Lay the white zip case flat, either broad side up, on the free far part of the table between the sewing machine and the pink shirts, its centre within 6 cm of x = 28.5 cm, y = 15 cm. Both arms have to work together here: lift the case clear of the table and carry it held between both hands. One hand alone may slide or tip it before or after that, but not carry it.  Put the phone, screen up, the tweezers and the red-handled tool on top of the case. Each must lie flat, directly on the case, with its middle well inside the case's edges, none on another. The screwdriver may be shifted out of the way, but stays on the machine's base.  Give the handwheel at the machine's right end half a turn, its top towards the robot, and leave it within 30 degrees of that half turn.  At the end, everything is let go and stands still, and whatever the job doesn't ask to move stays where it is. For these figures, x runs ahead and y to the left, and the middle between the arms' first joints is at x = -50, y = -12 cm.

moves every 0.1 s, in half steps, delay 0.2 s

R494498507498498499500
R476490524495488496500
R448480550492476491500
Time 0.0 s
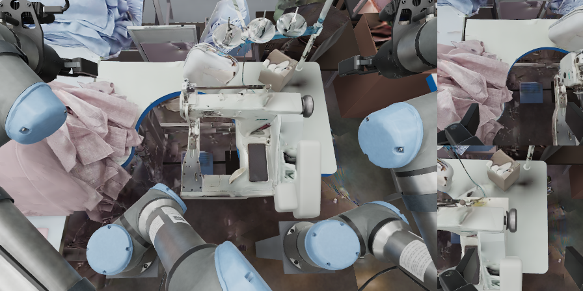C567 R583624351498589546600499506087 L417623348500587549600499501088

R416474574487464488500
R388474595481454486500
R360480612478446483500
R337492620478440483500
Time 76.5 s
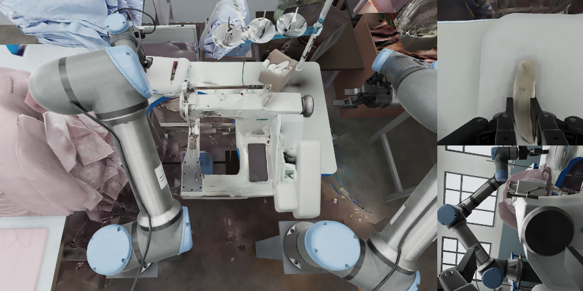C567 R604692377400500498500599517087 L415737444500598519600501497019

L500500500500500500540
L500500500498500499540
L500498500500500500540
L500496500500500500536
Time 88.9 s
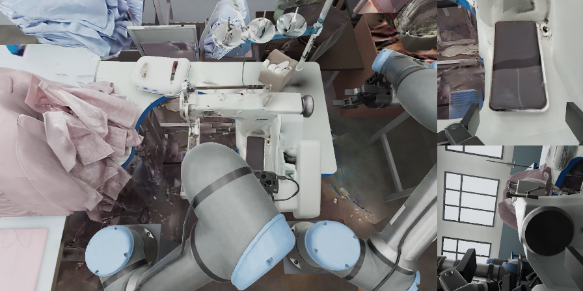C567 R604692377400500498500599517087 L538742324506571570600500491088

L500516508
hold
hold
hold
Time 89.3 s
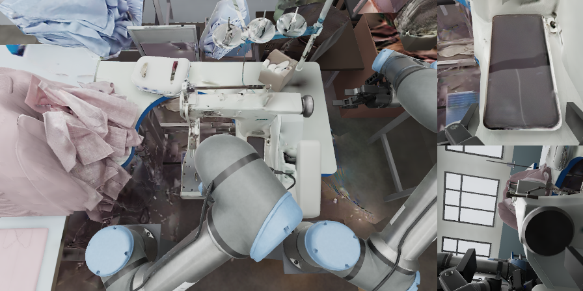C567 R604692377400500498500599517087 L538748329506571570600500491088

L500502500500500500460
L500502500500500500460
L500500500500500500460
L500500500500500500460
L500500500500500500460
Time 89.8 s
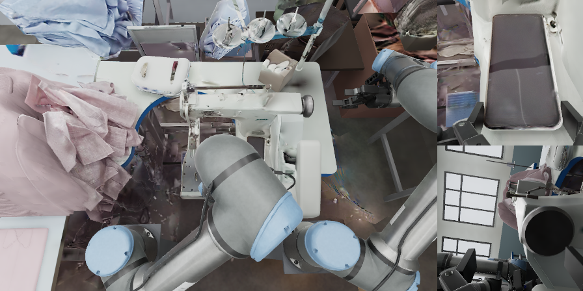C567 R604692377400500498500599517087 L538748329506571570600500491079

L500500500500500500460
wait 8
L499492496
L499484489
L495448465
L492418448
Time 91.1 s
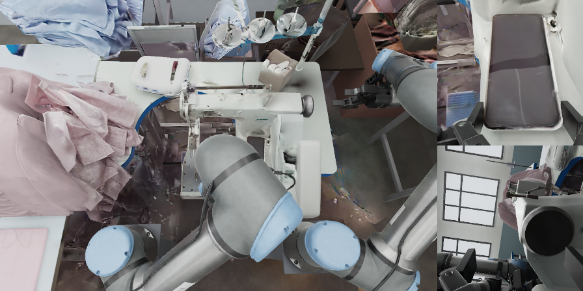C567 R604692377400500498500599517087 L537747328506571570600500491079

L486386446
L486378461
L490370483
L495372495
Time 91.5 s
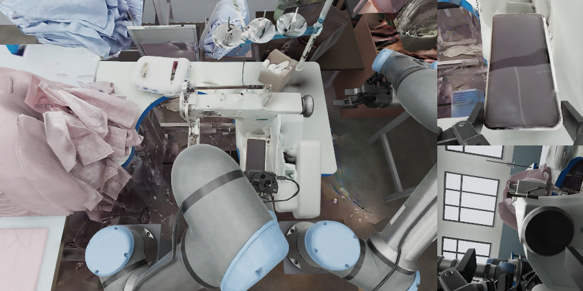C567 R604692377400500498500599517087 L535730319506571570600501491079

L495372505
L492372506
L490372512
L488374513
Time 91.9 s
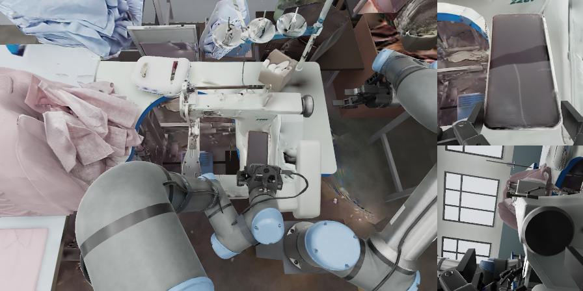C567 R604692377400500498500599517087 L534707318506571570600501491079

L477376521
L472376525
L456386537
L446394545
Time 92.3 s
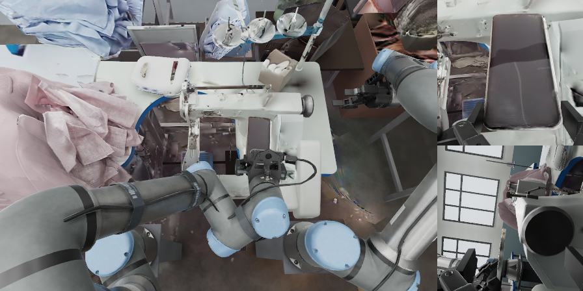C567 R604692377400500498500599517087 L529682322506571570600501491079

L430412555
L424420561
L419428564502502499490
L417430564
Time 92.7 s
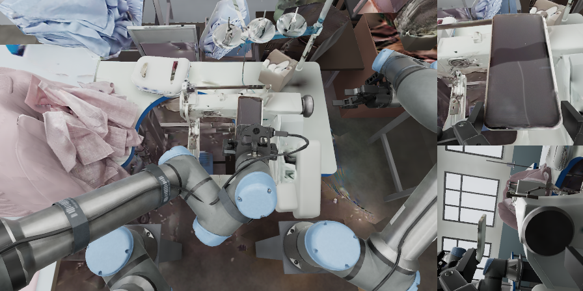C567 R604692377400500498500599517087 L519668331506571570600500491079

L415430563
L415430565
L417428566
L419428566
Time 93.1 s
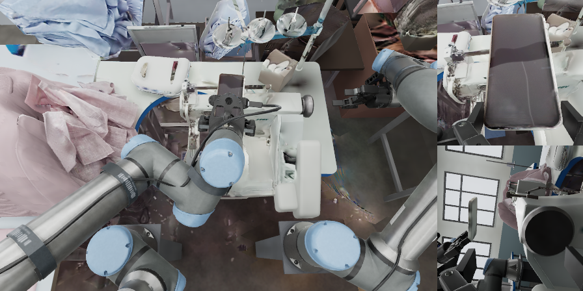C567 R604692377400500498500599517087 L503656343507571570599500490079

L417426566
L417426564
L417428564
L417428564
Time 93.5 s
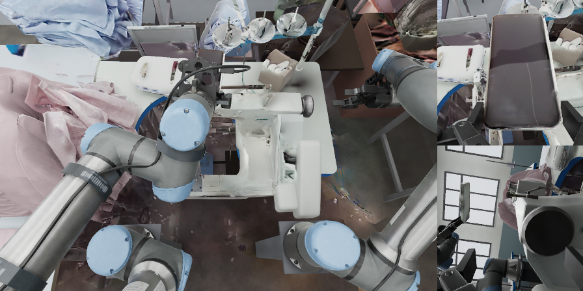C567 R604692377400500498500599517087 L488643354507571570599500490079

L447454541
L479478517
hold
hold
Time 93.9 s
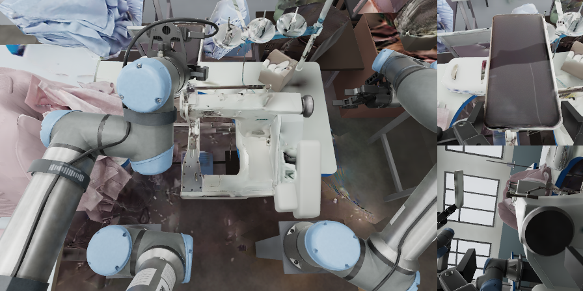C567 R604692377400500498500599517087 L478634362507571570599500490079

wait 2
L498500508
L496510530
L489526559
L482544591498500501490
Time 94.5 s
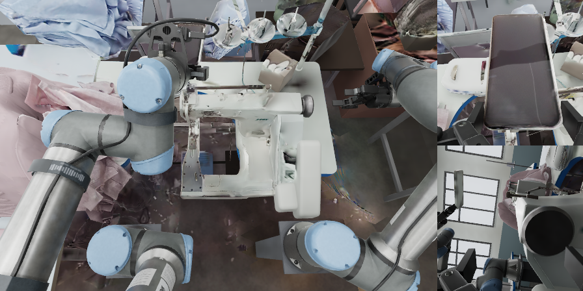C567 R604692377400500498500599517087 L477636366507571571599500490079

L473562615
L463580635
L452602646
L439622649
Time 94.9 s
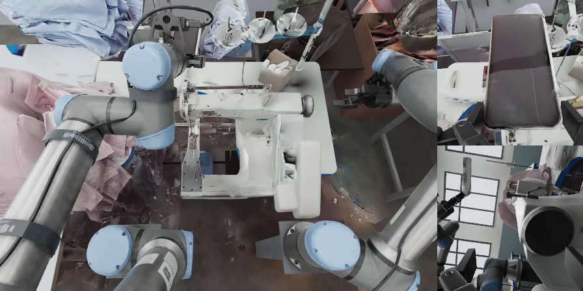C567 R604692377400500498500599517087 L472648387507571570600500490079

L427642646
L416656634
L409670622
L406676602
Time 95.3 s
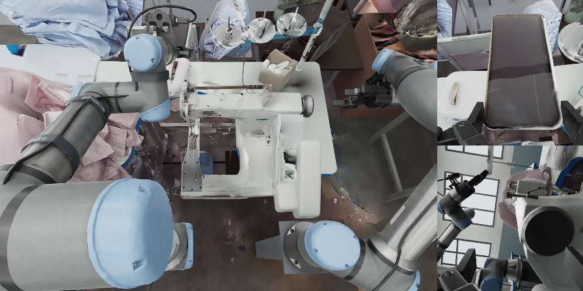C567 R604692377400500498500599517087 L461670410507571570600500490079

L406678581
L410674560
L418664541
L430644526
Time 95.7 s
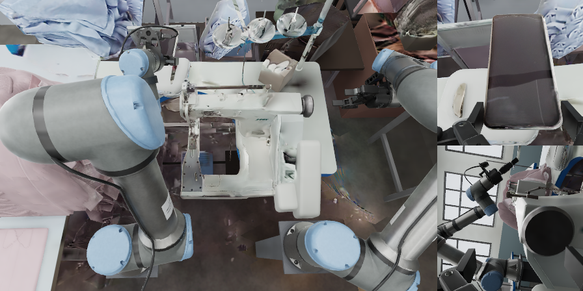C567 R604692377400500498500599517087 L444702426507571570600500490079

L442620513
L457590506502502499490
L475554501
L489524501
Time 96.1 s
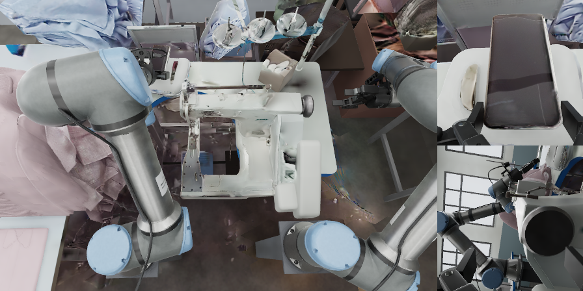C567 R604692377400500498500599517087 L433726430507571570599500490079

L498506501
hold
hold
hold
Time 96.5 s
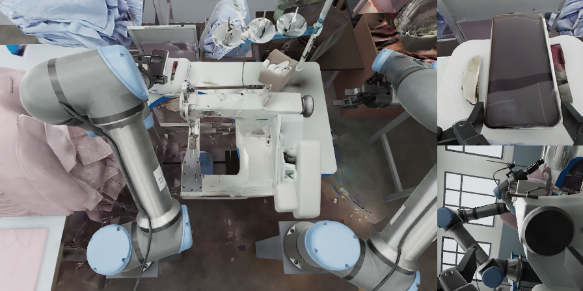C567 R604692377400500498500599517087 L431729430508571570599500489079

hold
L498516499
L498544499
L500556500
L500536500
L500510500
hold
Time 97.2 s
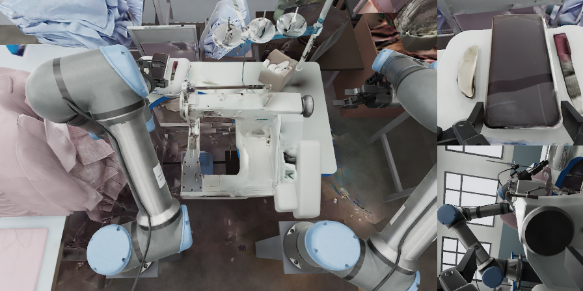C567 R604692377400500498500599517087 L431736430508571570599500489079

hold
hold
L500498500500500500514
L500498500500500500509
L500498500500500500509
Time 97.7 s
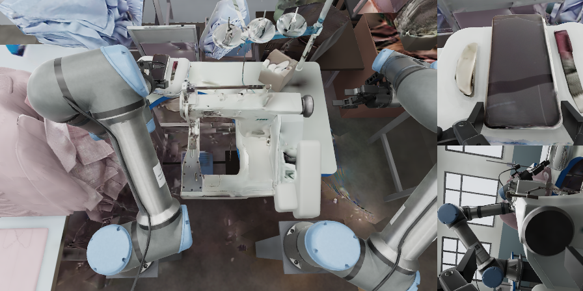C567 R604692377400500498500599517087 L431736430508571570599500489079

L500498500500500500507
hold
hold
L500486500
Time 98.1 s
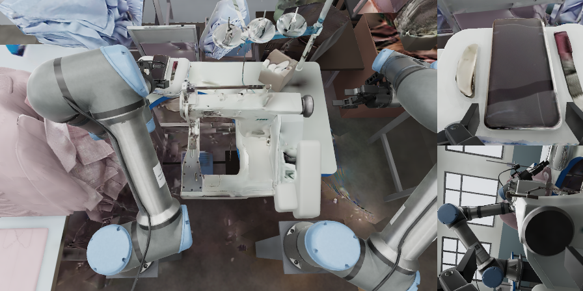C567 R604692377400500498500599517087 L431736430508571570599500489087

L500474500
L501428496
L500394492
L501366484
L500370477
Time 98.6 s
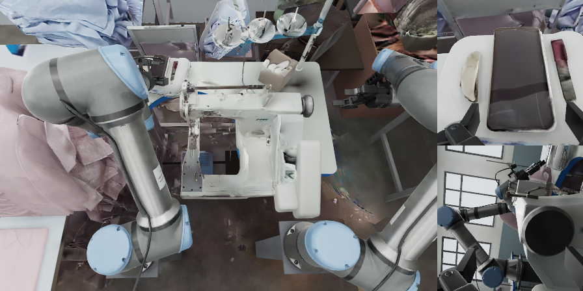C567 R604692377400500498500599517087 L431722429508571570599500489087

L500372465
L500376456
L501380446
L503384440
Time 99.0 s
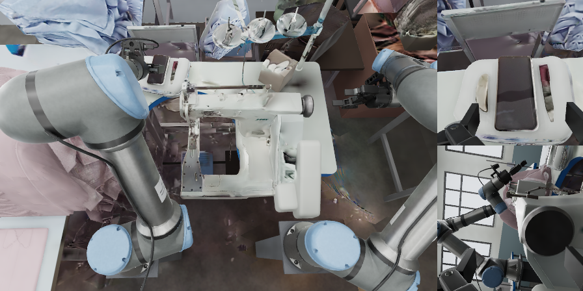C567 R604692377400500498500599517087 L431701423508571570599500489087

L501428461
L499470483
hold
hold
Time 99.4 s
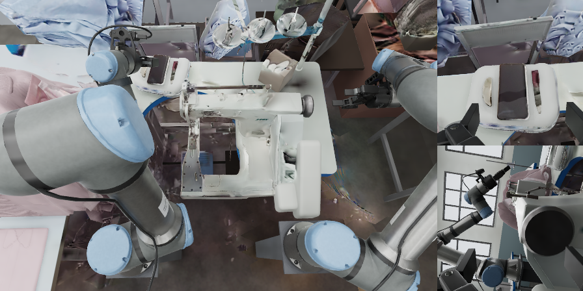C567 R604692377400500498500599517087 L432686416508571570599500489087

hold
hold
hold
hold
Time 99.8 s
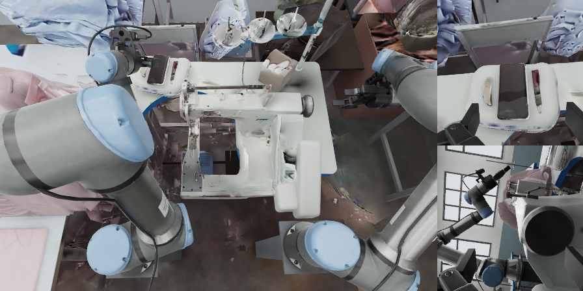C567 R604692377400500498500599517087 L431686416508571570599500489087

hold
hold
hold
hold
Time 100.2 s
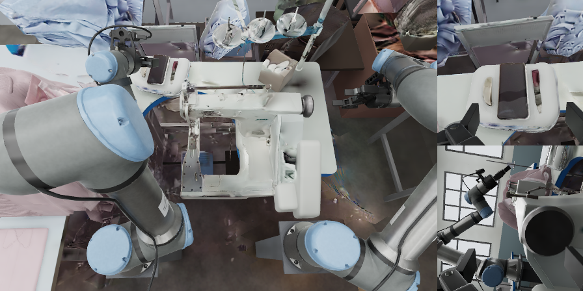C567 R604692377400500498500599517087 L431687416508571570599500489087

hold
hold
hold
hold
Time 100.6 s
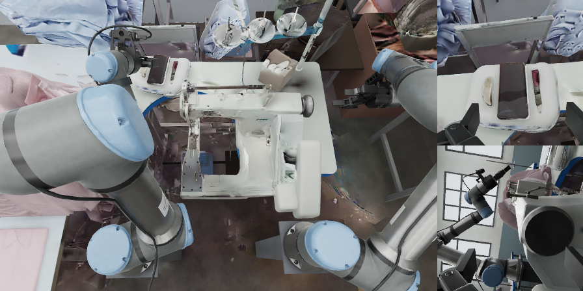C567 R604692377400500498500599517087 L431687416508571570599500489087

done
